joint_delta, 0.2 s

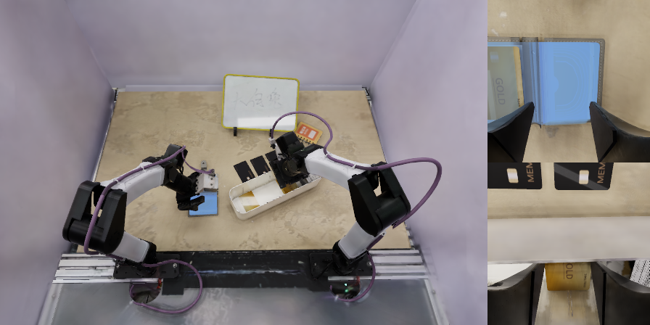R joints 29 95 56 -31 4 4, 283 -158 35, 31 10 -94, 40 -91 4, 54. L joints -18 85 43 -37 32 65, 217 166 33, -3 -56 -83, -100 -4 6, 63. Camera -159 13 957, 49 -1 -87, -1 -100 1

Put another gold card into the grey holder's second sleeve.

R493446567398495494496 L500500500500500500501
